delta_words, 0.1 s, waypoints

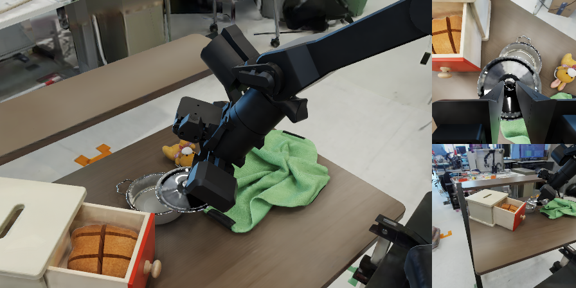R -34 450 499, -57 82 7, 13 0 99, 14. Camera 540, 0 61 79, 100 0 0

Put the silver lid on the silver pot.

R left 43 down 14 away 31 cw 1 close 14
